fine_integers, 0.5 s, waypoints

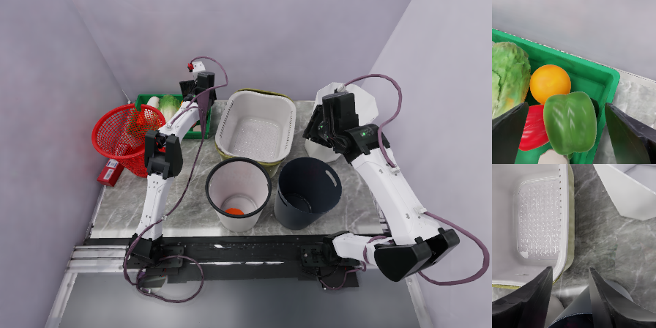R 328 -225 304, 78 -3 -63, -24 -94 -25, 41. L 657 203 158, 84 39 -38, 40 -92 -7, 85. Camera -124 6 864, 51 -2 -86, -1 -100 2
32777,-22492,30401,-26783,5057,-12959,4119,65718,20271,15805,-23614,-4338,-15540,8519

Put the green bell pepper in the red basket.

32778,-22491,30408,-26769,5058,-12972,4206,65544,20402,9304,-23572,-5525,-14107,8638
